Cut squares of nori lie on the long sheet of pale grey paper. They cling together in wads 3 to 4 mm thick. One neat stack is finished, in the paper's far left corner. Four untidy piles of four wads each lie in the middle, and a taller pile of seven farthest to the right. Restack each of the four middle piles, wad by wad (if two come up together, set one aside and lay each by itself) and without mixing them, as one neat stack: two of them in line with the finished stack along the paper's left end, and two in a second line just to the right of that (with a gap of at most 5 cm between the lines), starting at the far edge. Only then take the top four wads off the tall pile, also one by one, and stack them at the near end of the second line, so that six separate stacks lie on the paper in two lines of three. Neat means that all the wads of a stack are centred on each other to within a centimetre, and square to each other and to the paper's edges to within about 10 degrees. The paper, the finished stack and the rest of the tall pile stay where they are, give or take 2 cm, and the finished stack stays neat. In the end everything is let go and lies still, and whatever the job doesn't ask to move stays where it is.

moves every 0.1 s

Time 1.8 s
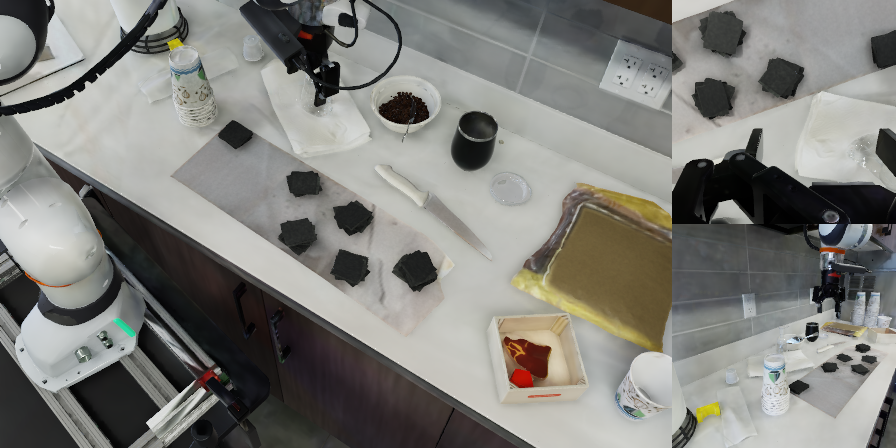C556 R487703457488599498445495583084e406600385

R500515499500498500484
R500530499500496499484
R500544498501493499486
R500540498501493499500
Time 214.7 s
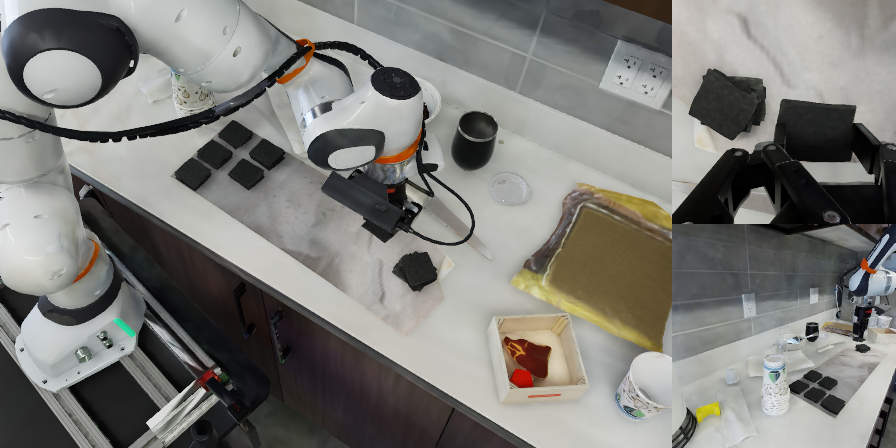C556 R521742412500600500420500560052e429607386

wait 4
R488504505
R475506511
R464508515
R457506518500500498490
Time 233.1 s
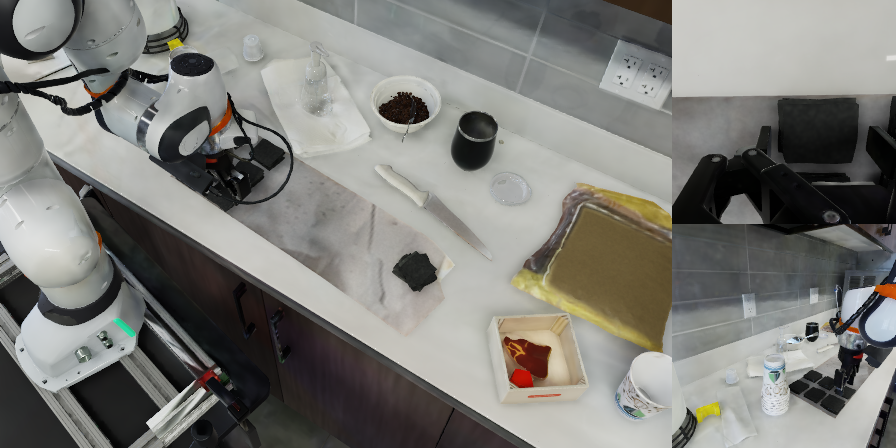C556 R444761443500600500421500562073e409601393

R535477483499501500500
R543476480
R543477480500501500500
R544483480
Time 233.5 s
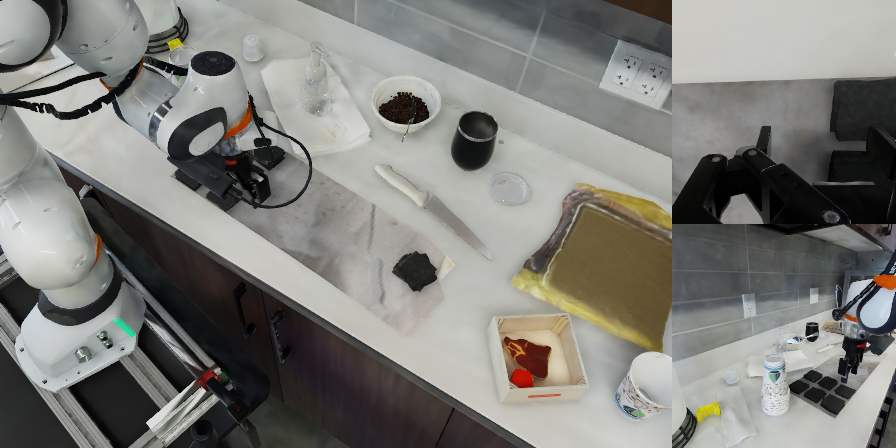C556 R456756438501600500423501564073e407600388

R543488480
R540492482500500502500
R541495482
R543497483499500502500
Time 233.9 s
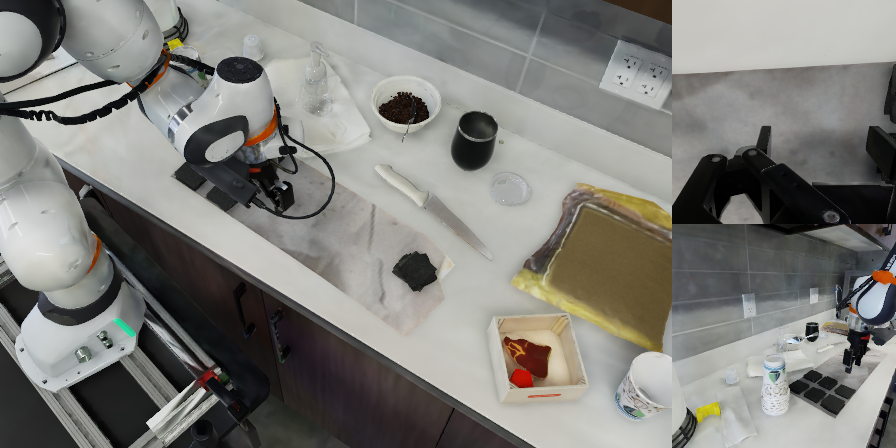C556 R467753431502600500424501566073e408600386

R542500484
R544501483499499502500
R545502482499499502500
R543502483
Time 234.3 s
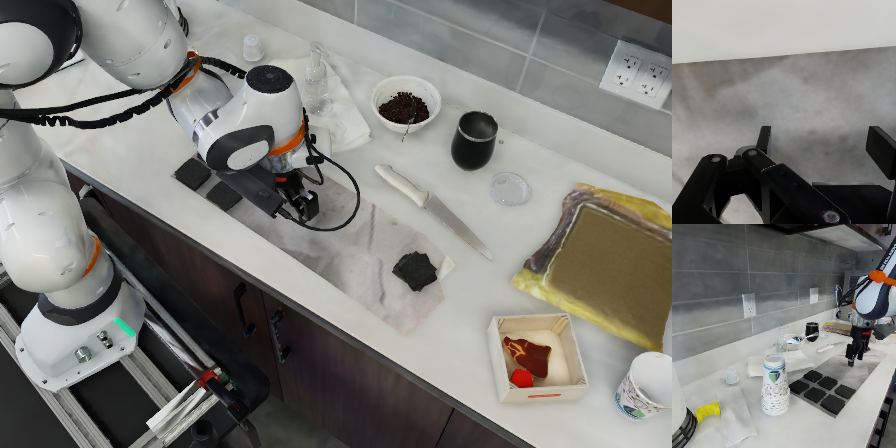C556 R479753426502600500426501567073e414601386

R545501482499499502500
R546501481
R544501482499499502500
R545501482
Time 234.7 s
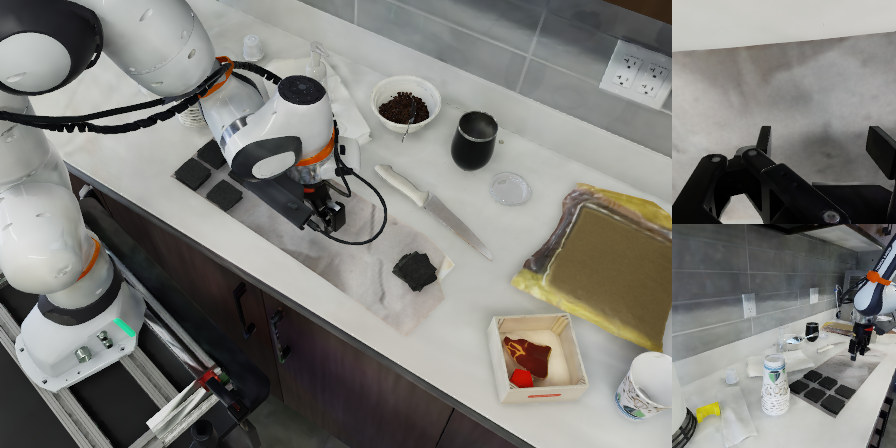C556 R491753420502600500427502568073e420603386

R546502482499499503500
R544502483
R545502483500500502500
R546502483
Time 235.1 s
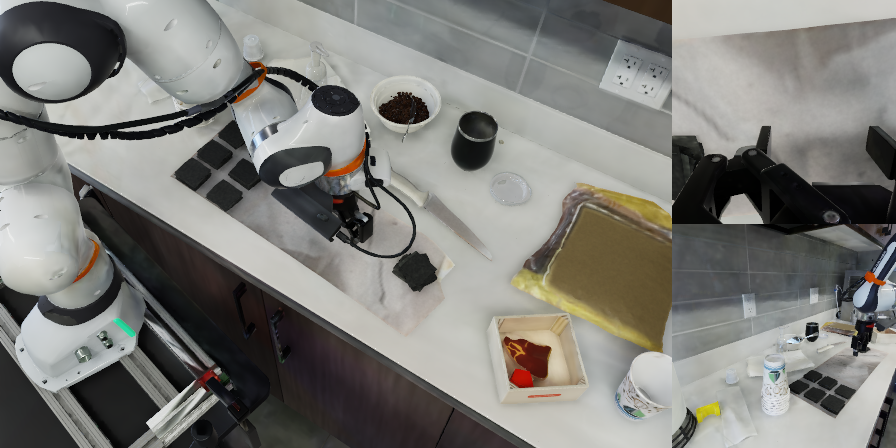C556 R504753414502600499428502569073e426605386

R543501484
R545501484500500503500
R546501484
R544501486
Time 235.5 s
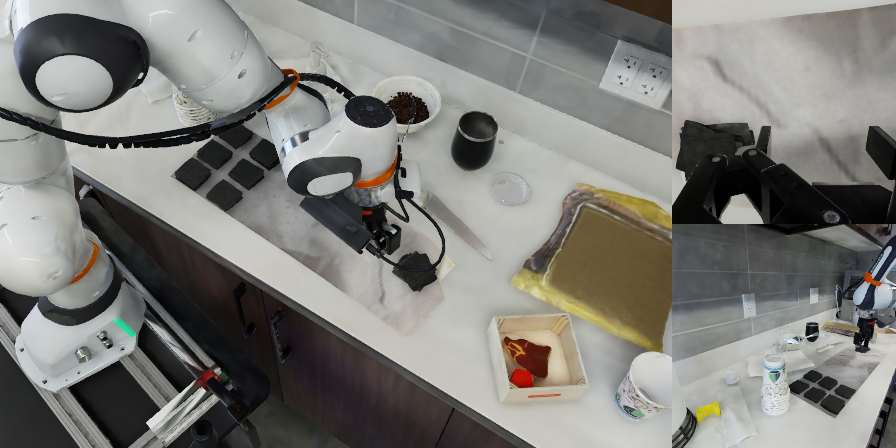C556 R516753408502600499429502571073e432608386

R545502485501500502500
R544503486
R542504487
R532503492
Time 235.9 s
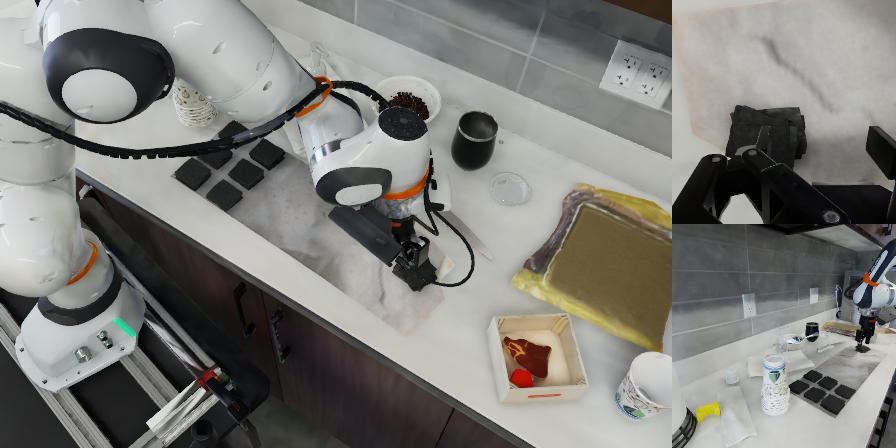C556 R527754402502600499430503572073e439612386

R528505494501499503500
R523506496
R522506497501499502500
R520506497
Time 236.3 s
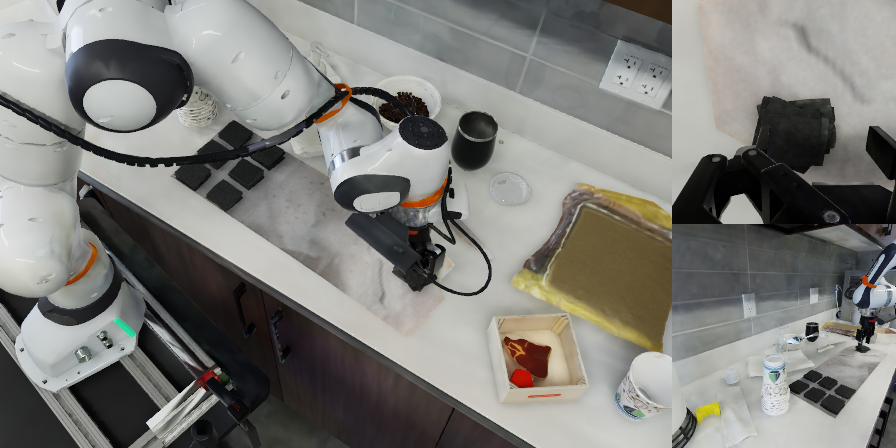C556 R533755400502600498431502572073e443615386

R517505498
R513503500502499502500
R511504501
R509505501
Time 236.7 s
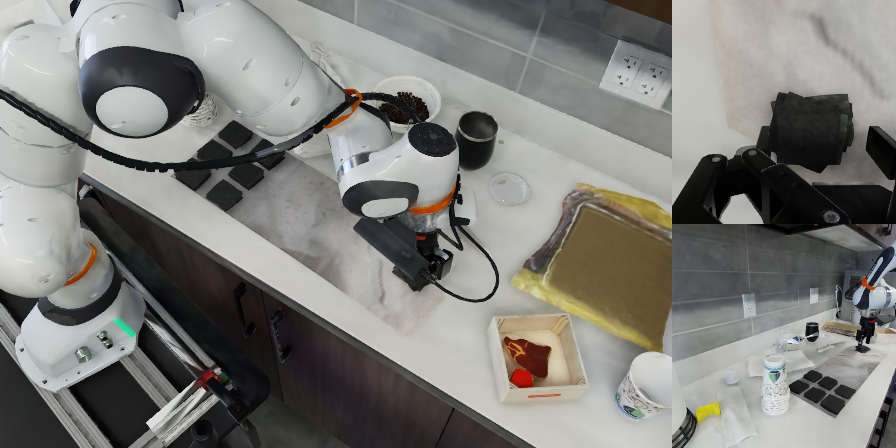C556 R536757398502600499432502573073e446617386

R508506501501499502500
R508507502
R507504502
R506502503
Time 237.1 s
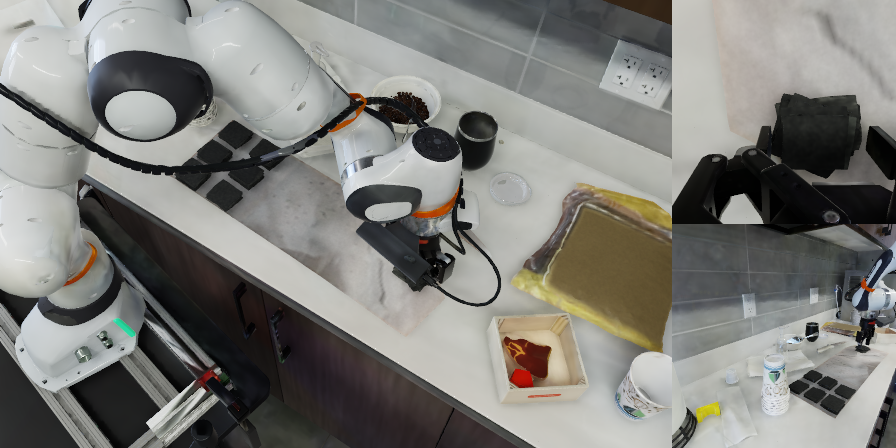C556 R537759398501600498432502573073e448618386

R506500503
R505498503
R505498503
R504498503
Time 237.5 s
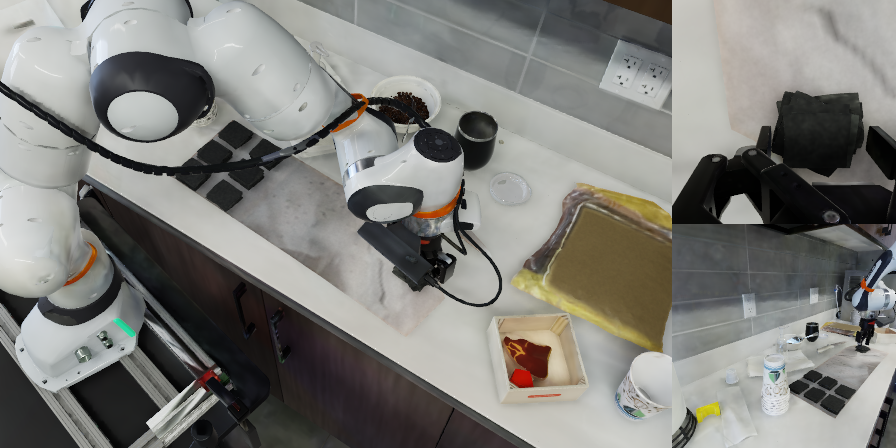C556 R538759398501600499432501573072e448619386

R503499502
R502499502
R501500502
R500500502
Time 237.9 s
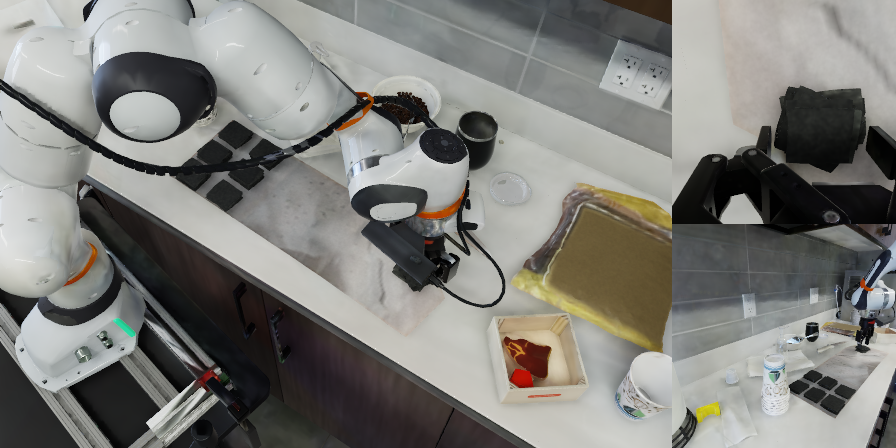C556 R538759398500600500431500573072e449619386

R499500502
hold
hold
hold
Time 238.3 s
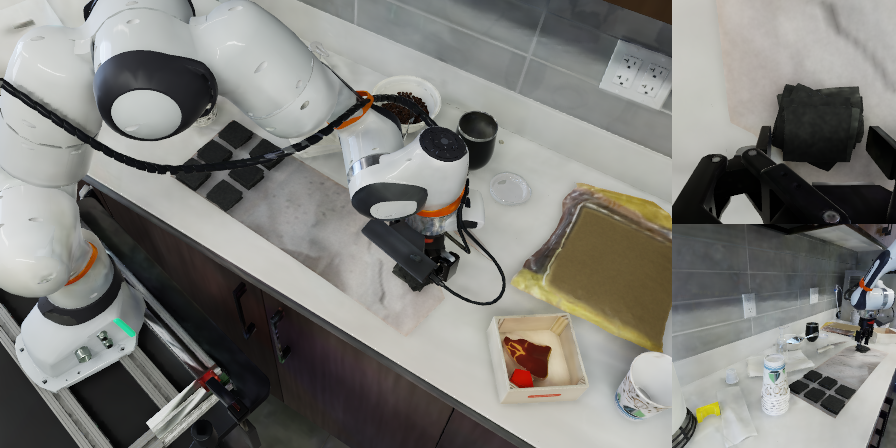C556 R538759399500600499431500572072e449619387

hold
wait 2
R499500500500501500460
R499500500500501500460
R499500500500501500460
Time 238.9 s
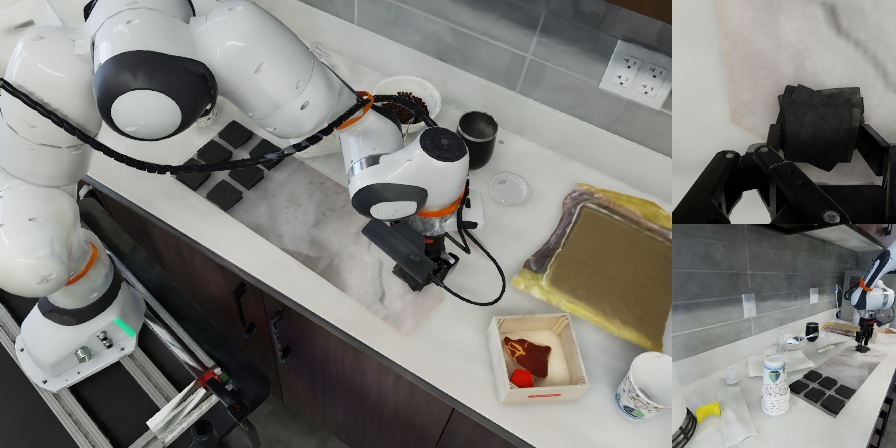C556 R538759399500600499431500572060e449619387

R499500500500501500460
R499496500500501500460
R499492500500501500460
R488486508500498500460
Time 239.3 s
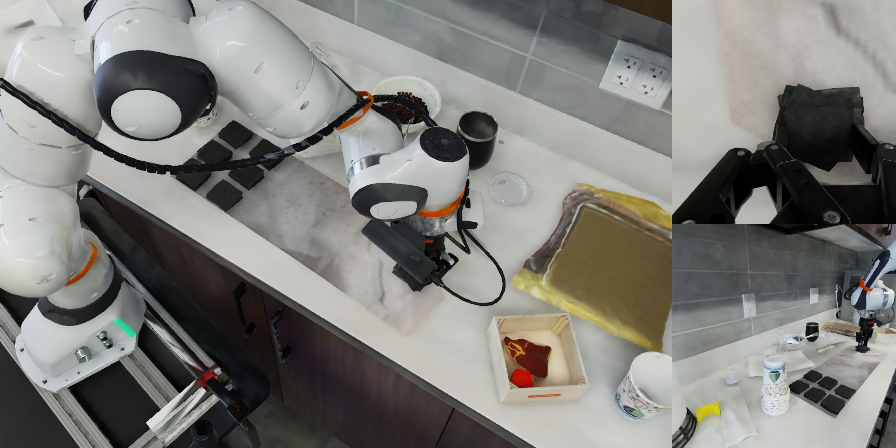C556 R538759399500600499431500572049e448619387

R477480516500495500460
R477481516500495500490
R468480520500493500490
R465481520500493500490
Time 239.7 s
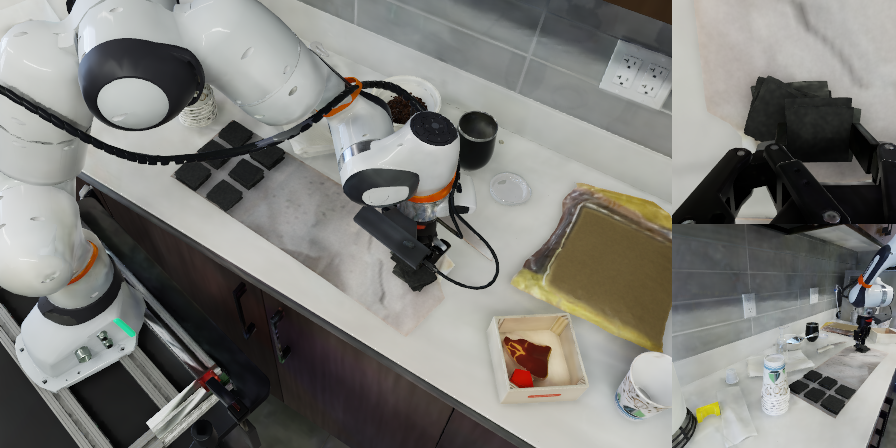C556 R534755404499600500428500569049e444616388

R464482519500492500490
R470484513500493499490
R470474513499492499490
R469464513499490499490
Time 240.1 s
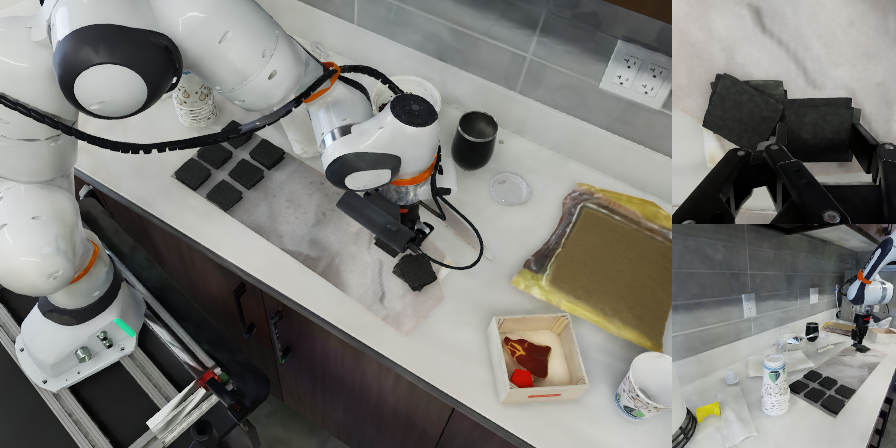C556 R526751410499600501424499565049e438612388

R475468510499491499490
R481476505499494498490
R488486499499496498490
R491494495499497499490
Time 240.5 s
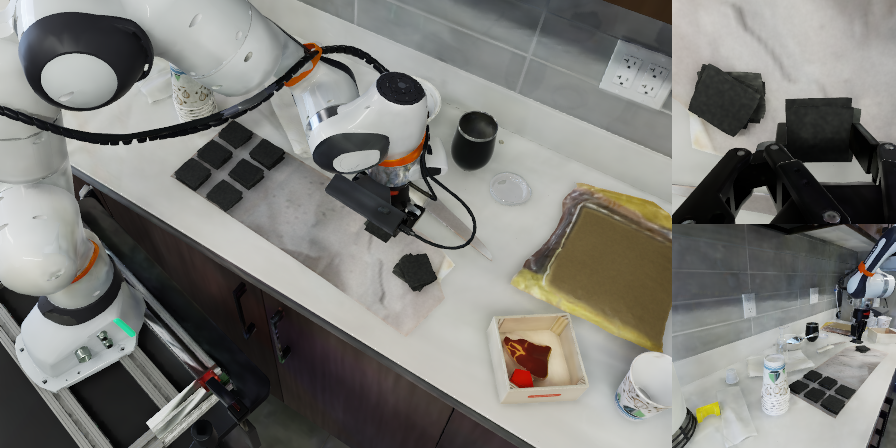C556 R522745413499600501422499562049e432608387

R494498495498497499490
R495498496498497499490
R497497497
R498496498
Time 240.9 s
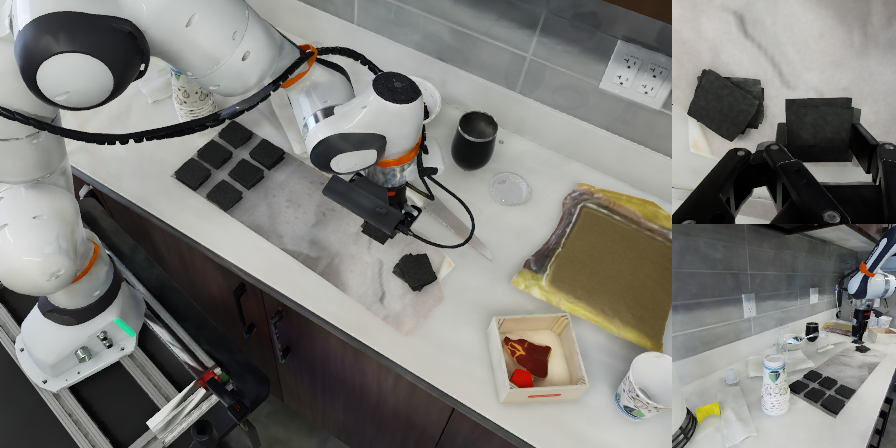C556 R521745412499600499420500560049e431608387

R500497499
hold
hold
hold
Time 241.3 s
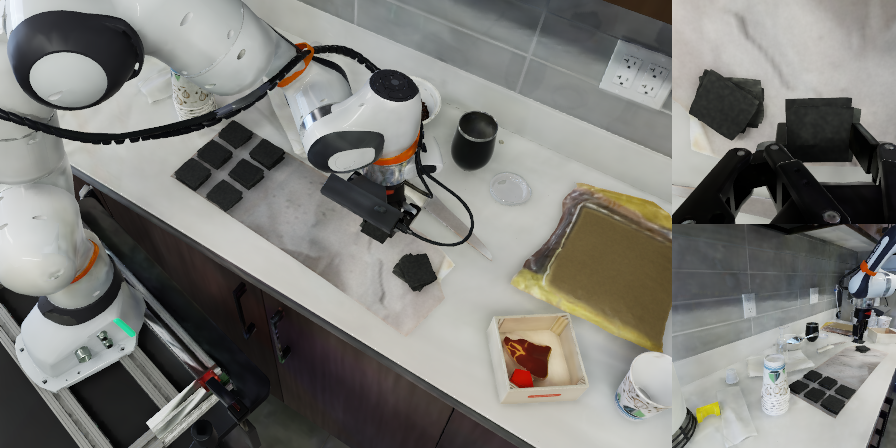C556 R520744412500600499420500560049e430607386

R502502500
R502502501
R501501501
R501501501
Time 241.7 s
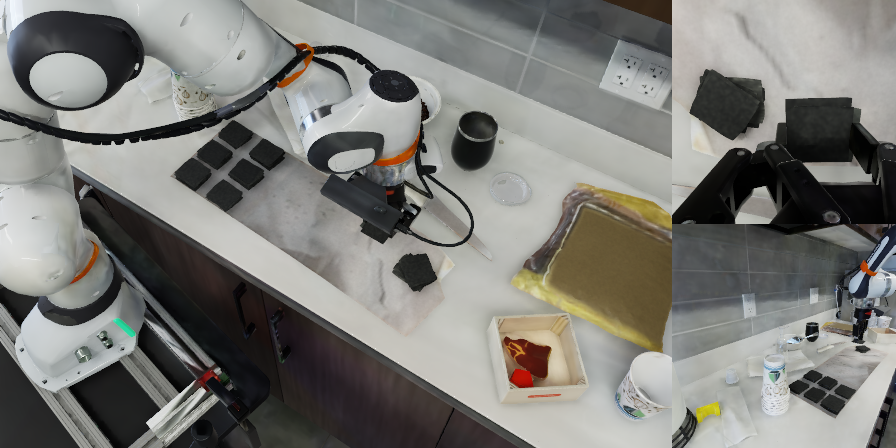C556 R521744412500600499420501560049e430607386

hold
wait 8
R488503506
R475504511
R463505516
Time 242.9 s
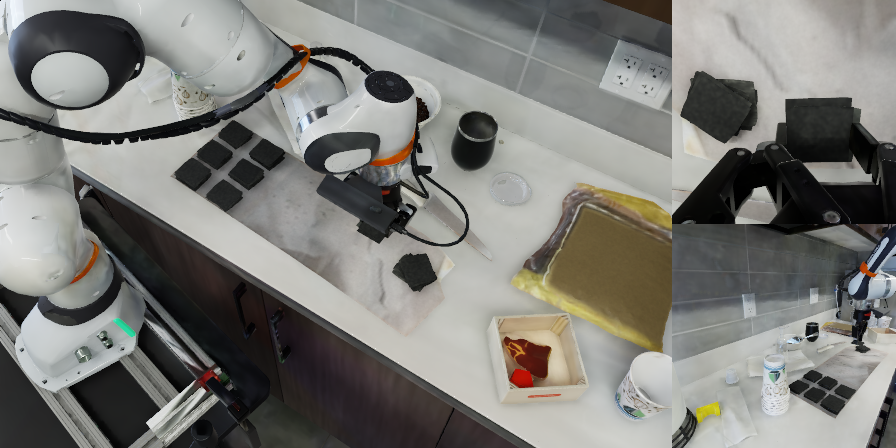C556 R518746413500600499420500560049e430607386

R456503517
R453499518
R452497517
R452496516
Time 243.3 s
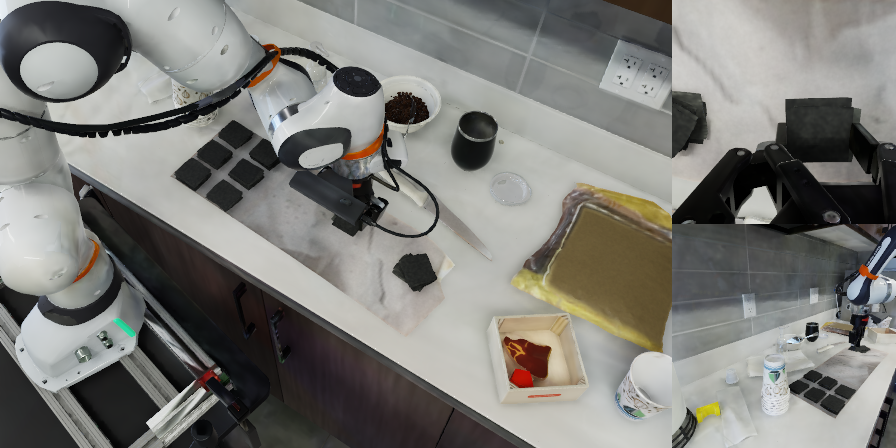C556 R506748419499600499420500560049e425605387

R452497515
R452497515
R452497515
R452497515
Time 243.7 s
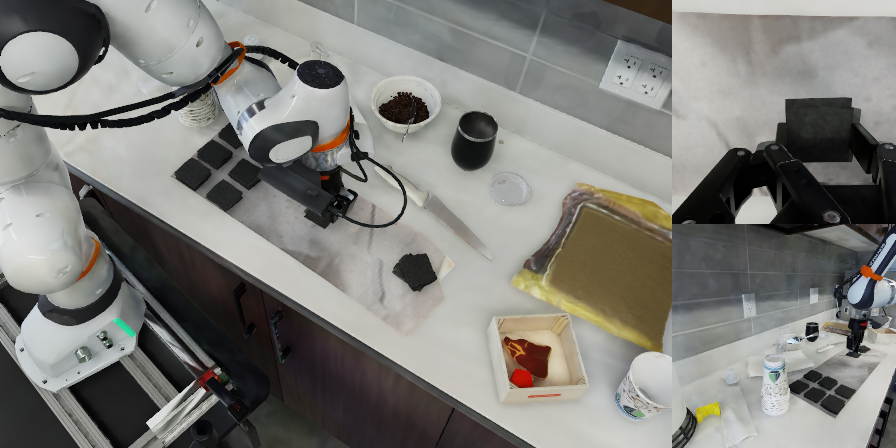C556 R492750425499600499420500560049e419603387

R453498515
R453498515
R454498514
R454498514
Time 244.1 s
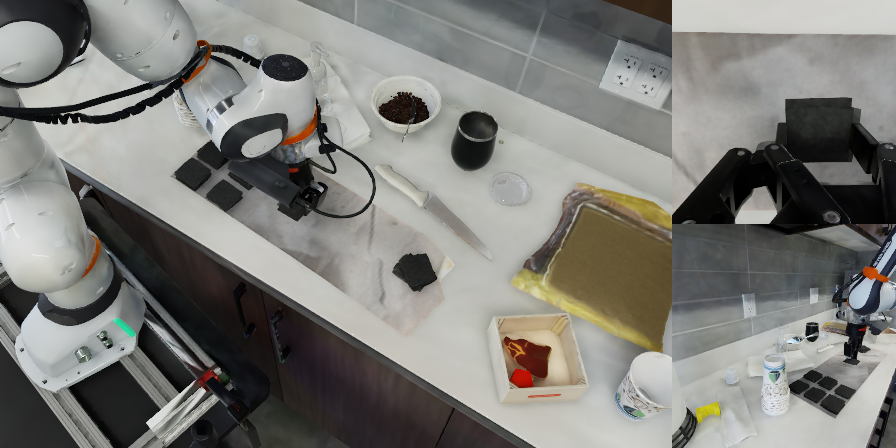C556 R479751430499600499420500560049e414602387

R455498515
R455498515
R455498516
R454499516
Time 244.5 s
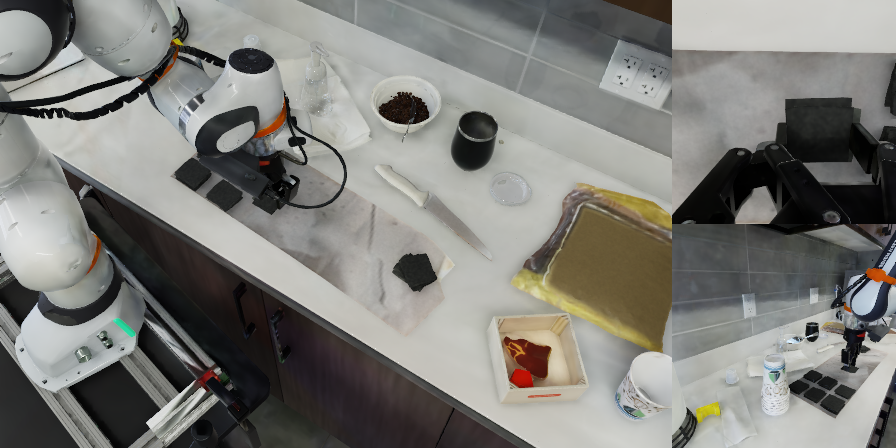C556 R467753435500600498420501559049e409601388

R454500516
R454503516
R455505516
R457509515
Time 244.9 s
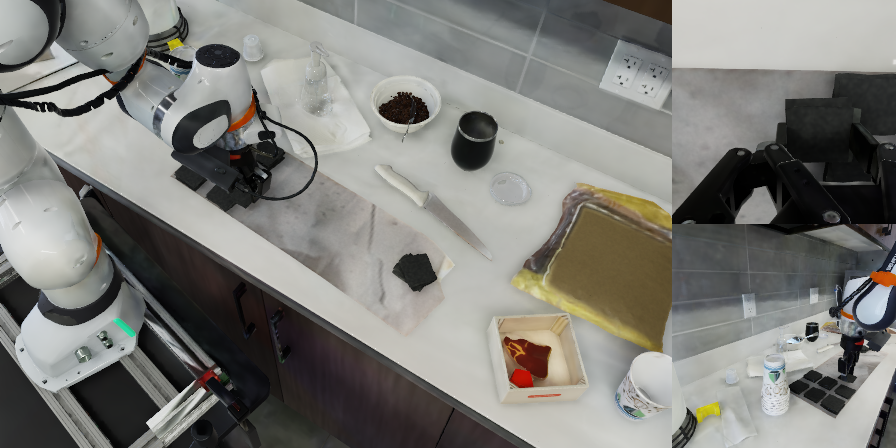C556 R454755440500600498419501559049e406600389

R460511514
R470514511
R479516507
R489513504
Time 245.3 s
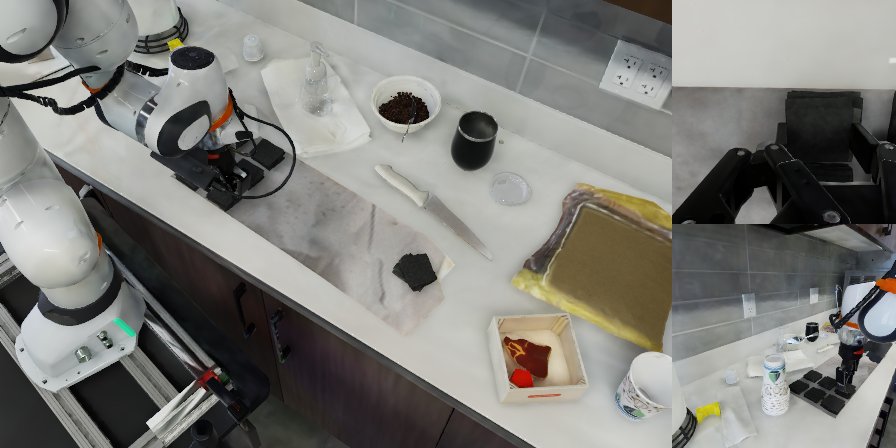C556 R445759443501600499420501560049e406601391

R495509502
R498505502
R500502502
hold
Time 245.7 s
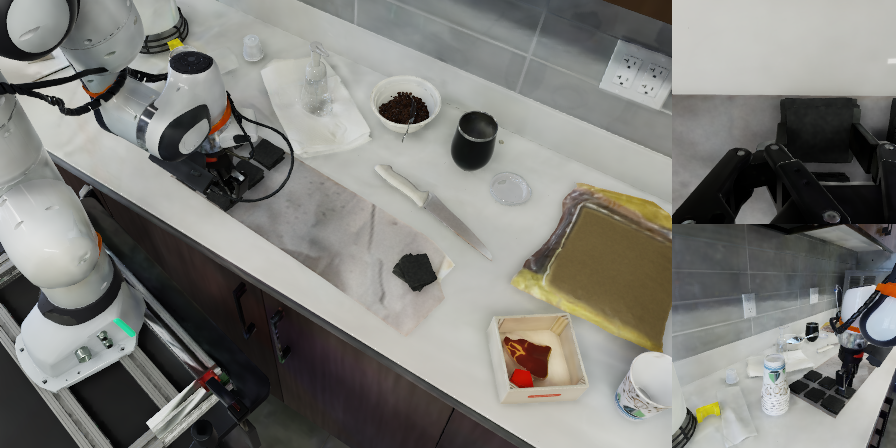C556 R444761443500600499420501560049e408601392

hold
hold
hold
hold
hold
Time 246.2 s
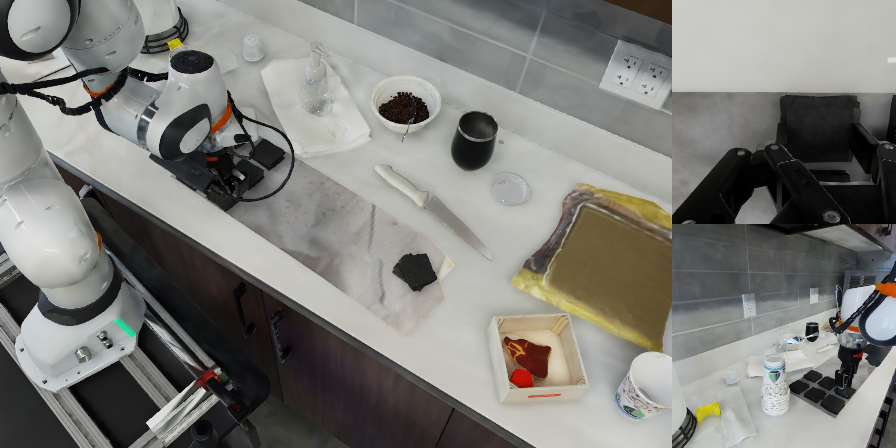C556 R444760444501600500420501560049e408601392

hold
hold
R499500499500501500514
R499501499500501500512
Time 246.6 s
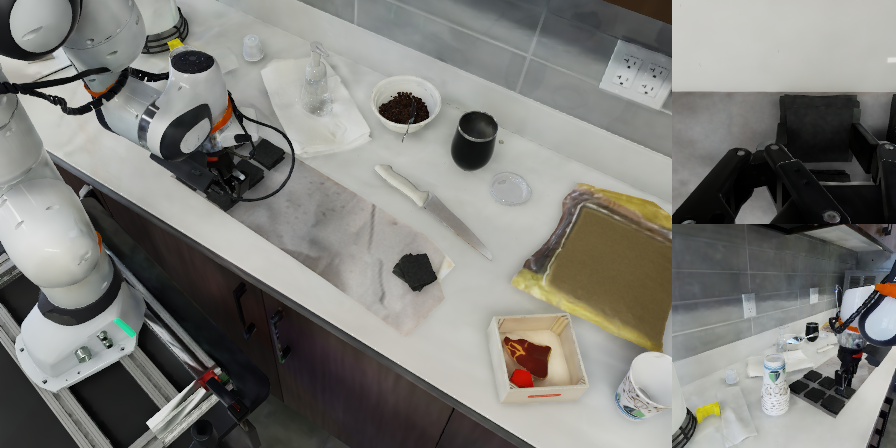C556 R444761444500600500420501561052e408601393

R500496499500500500528
R501491498500500500522
R512485493500503500513
R523480487500506500500
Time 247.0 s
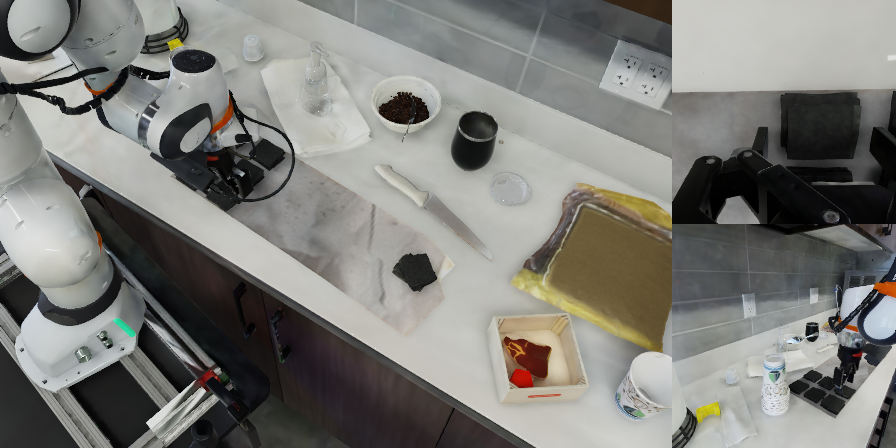C556 R445760444500600500422500563077e408601392

R535480481500507500500
R542483477500506500500
R541487476500506500500
R542492475500506501500
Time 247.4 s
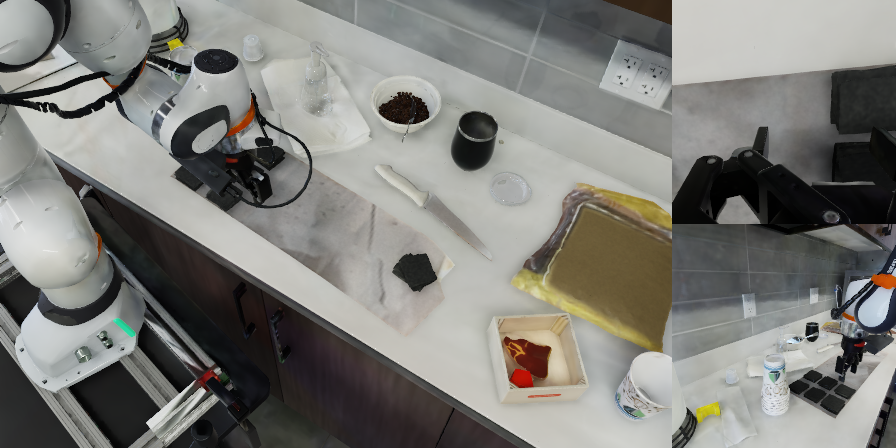C556 R457756439501600500428501569076e407601389

R542494475500505501500
R539496477500504501500
R541498477499504501500
R542500477499505502500
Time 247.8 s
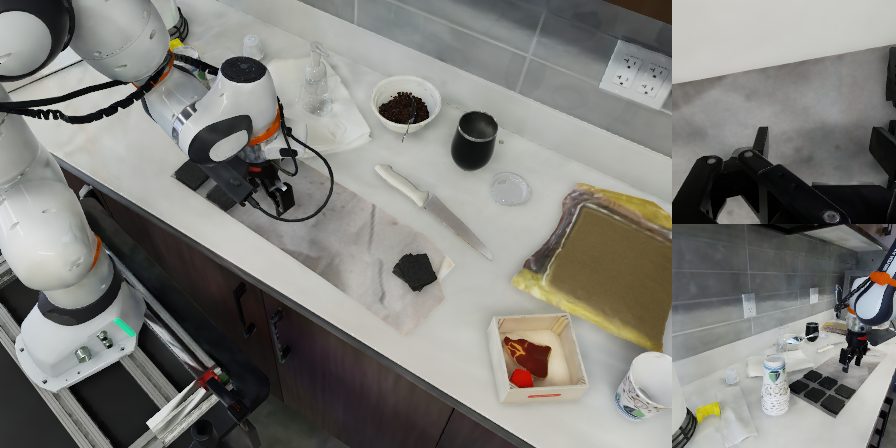C556 R469754433502600500433501574076e410601387

R540501479499504502500
R542502478499504502500
R543503477499504502500
R540502478499504501500
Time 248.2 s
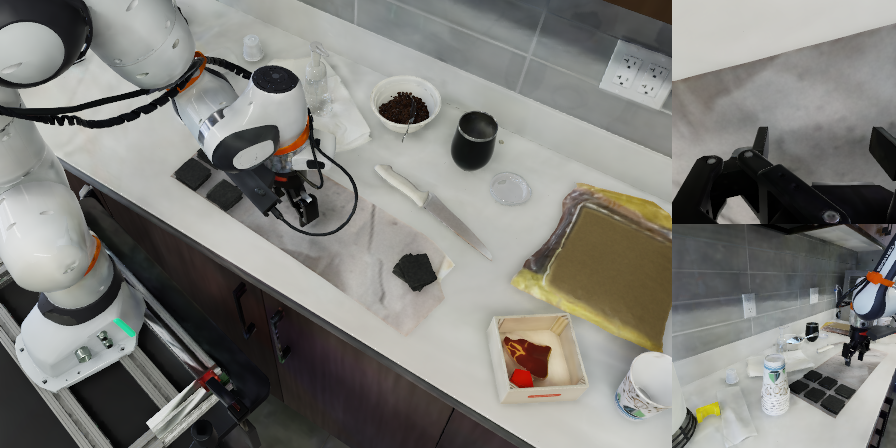C556 R481754427501600500439501579076e416602387

R542502478500504501500
R542502478500504502500
R540502479500504502500
R541502479500505502500
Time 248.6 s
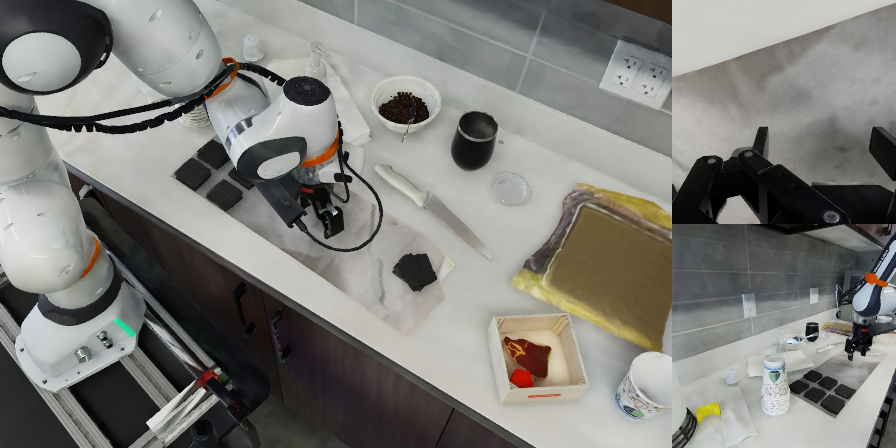C556 R493754420502600500444501583076e422604387

R542502480500505502500
R540502481500504502500
R541501481501504502500
R542501480501505502500
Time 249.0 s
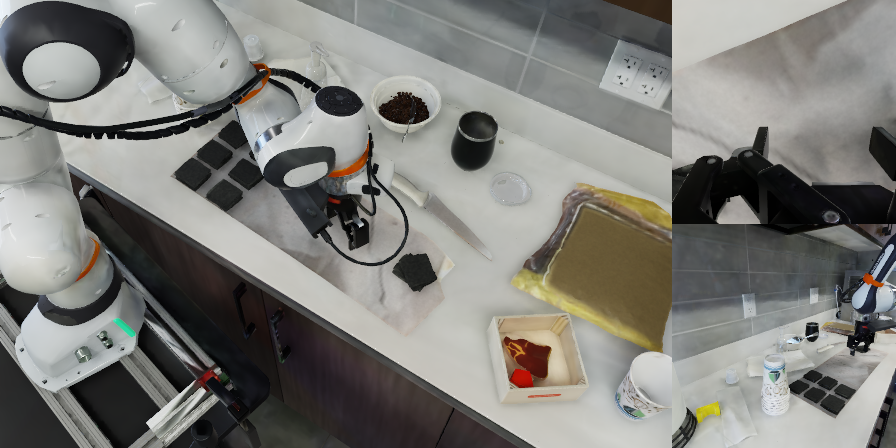C556 R505754414502600499450502587076e428606387

R540501482501505502500
R541502482501505502500
R542502482502505502500
R539502484502505502500
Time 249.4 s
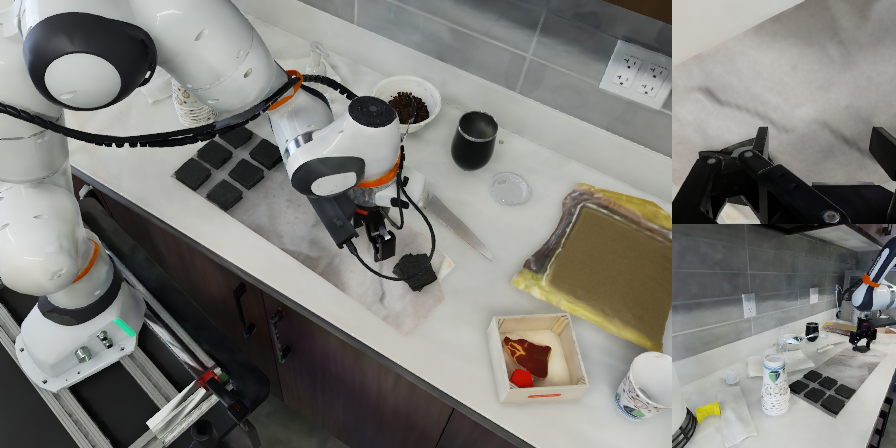C556 R517754408502600498456503590076e434609387

R541503483502505503500
R540503484502505503500
R538504485502505502500
R529504490503503502500
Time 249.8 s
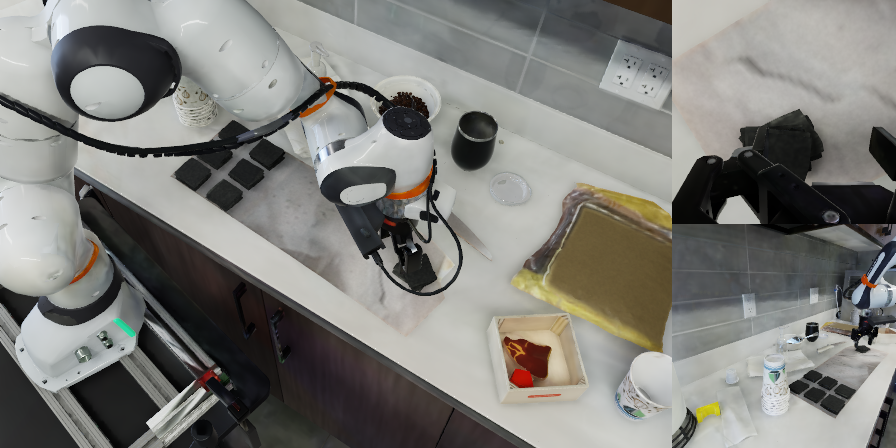C556 R529755402502600497462503593076e440613387

R523506493503503502500
R519507495503503502500
R517507496503503502500
R515506496503502502500
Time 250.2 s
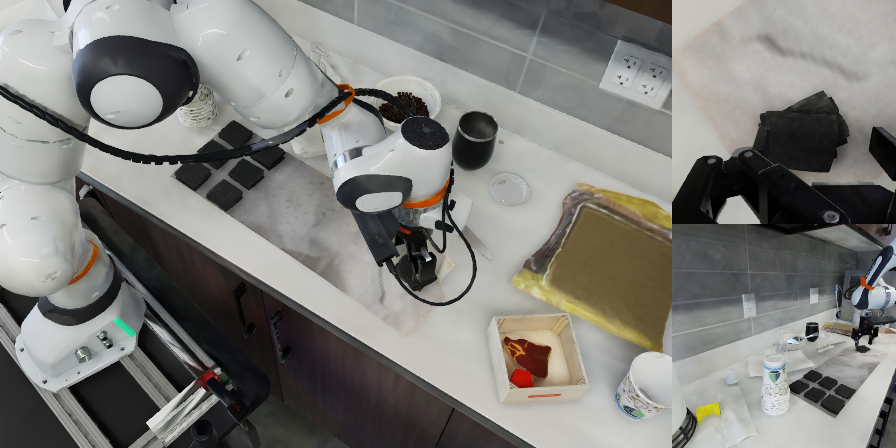C556 R534757400502600497466503594076e444616387

R513505497503502502500
R510504498503502502500
R507504499503503502500
R506506500503504502500
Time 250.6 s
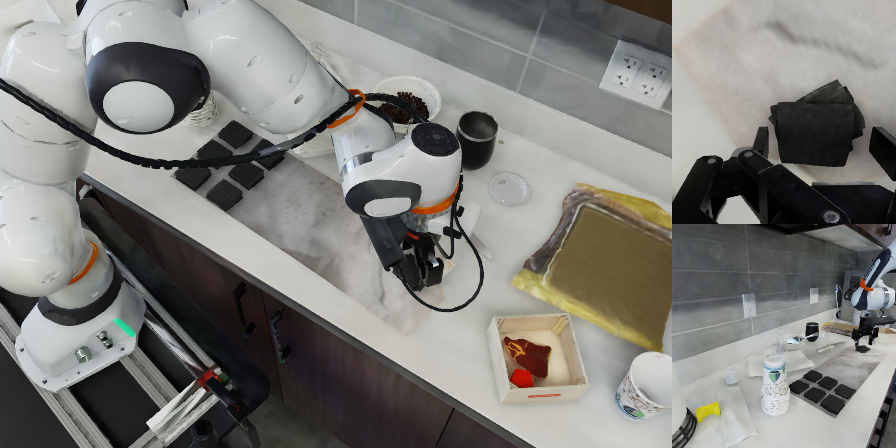C556 R537758398501600497468503595076e447618388

R505507500503505502500
R504507501503505502500
R503505501503504501500
R502503502503503501500
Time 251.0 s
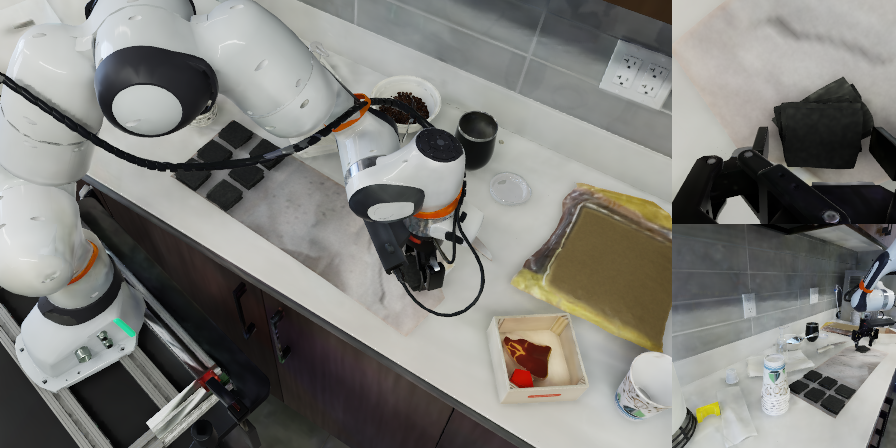C556 R538760398501600497471503596076e449619388

R501500502503502501500
R501499503503502501500
R501499503503502501500
R501499502502502501500
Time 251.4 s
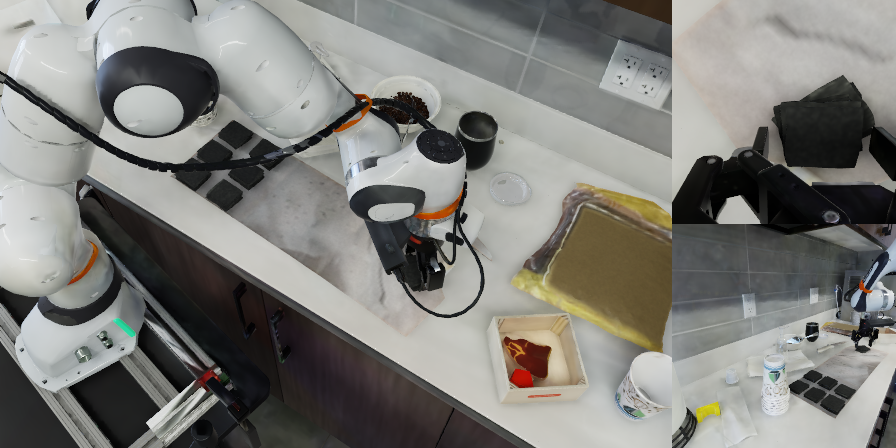C556 R539760398501600498472502596076e449620388

R500499502
R500500502
R499500502
R499500502
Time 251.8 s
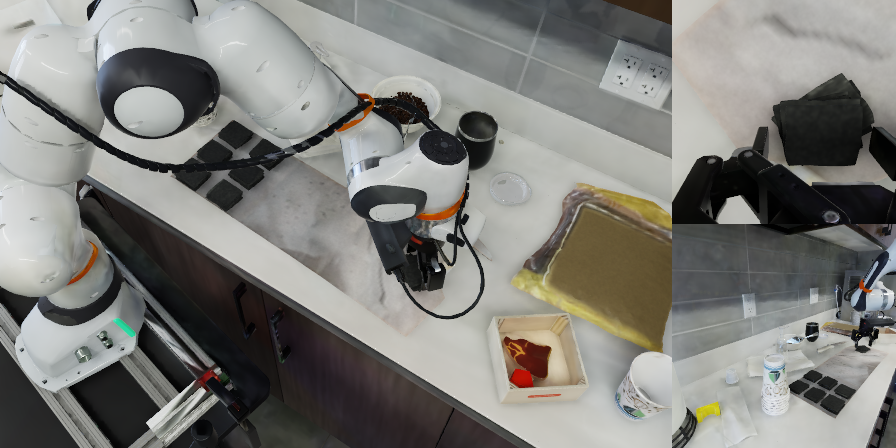C556 R539760398500600499474501596076e449620388

hold
hold
hold
hold
hold
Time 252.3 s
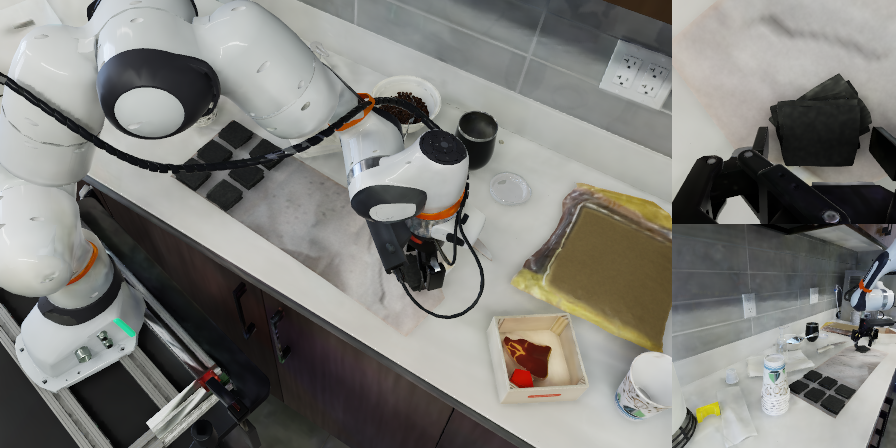C556 R539760398500600499473501596076e449620388

R500500500500499500460
R500500500500499500460
R500500500500500500460
R500500500500500500460
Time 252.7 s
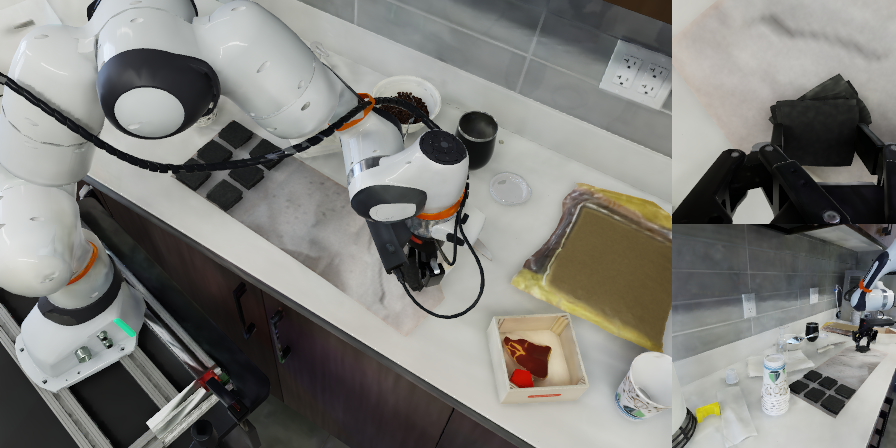C556 R539760398500600499473501596054e449620388

R500496500500500500460
R500492500500500500460
R493488505500491500460
R486485511500483500460
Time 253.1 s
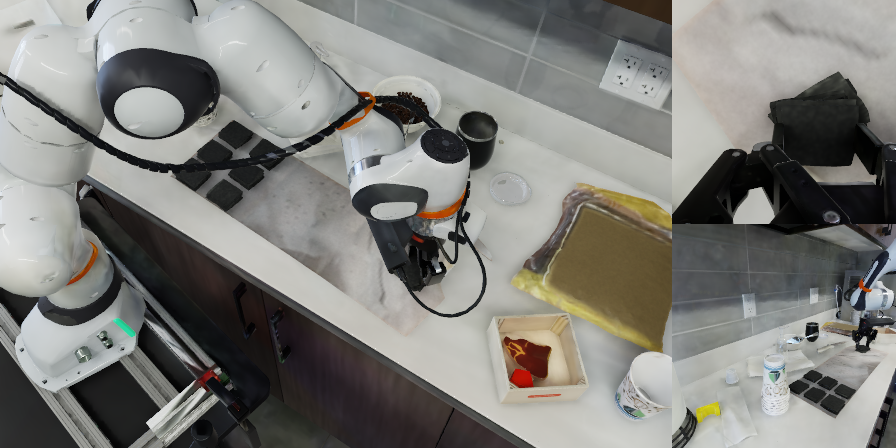C556 R539760399500600499471500596054e449620388

R477482517500477500490
R469480520500474499490
R463479520499473499490
R462479518499475499490
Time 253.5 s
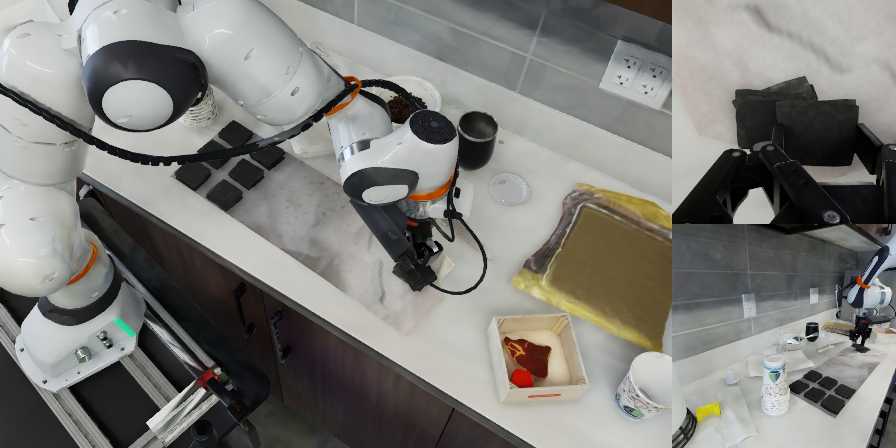C556 R533756407499600501446499584054e445616388

R467482513499480499490
R468473512499479499490
R467464513498476498490
R473468508498482498490
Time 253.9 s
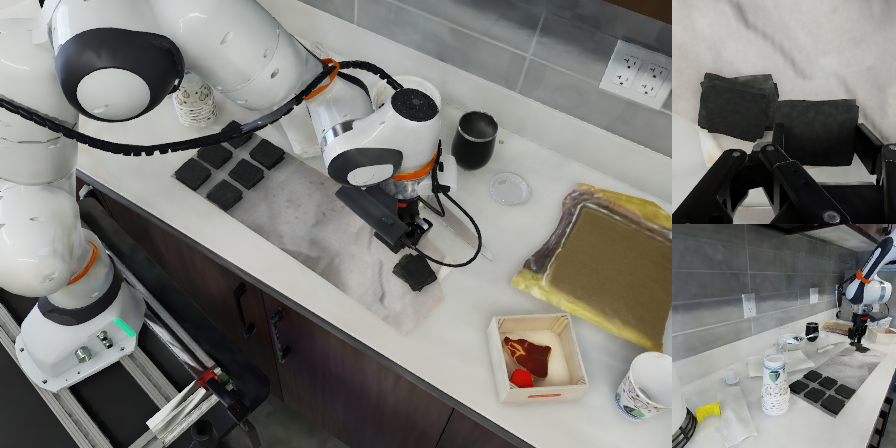C556 R527750413499600501430498571054e439612387

R479476502498489498490
R484486496498494499490
R488494493498497499490
R491498494
